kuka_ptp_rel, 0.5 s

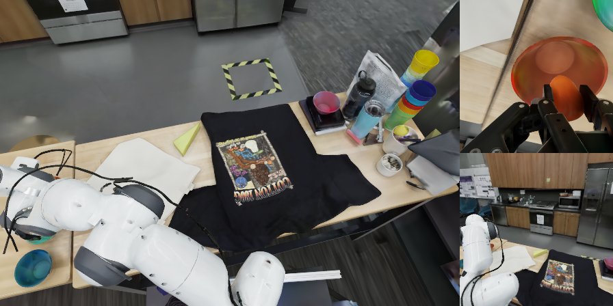R joints 55 54 3 -70 -18 141 39, 473 683 99, 29 17 -94, -49 87 0, 34. Camera 3 42 1092, 48 -6 -88, -12 -99 0

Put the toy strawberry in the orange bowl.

PTP_REL {A1 -0.30, A2 0.01, A3 0.39, A4 0.03, A5 -0.45, A6 -0.08, A7 0.18}
GRIP(0.0)
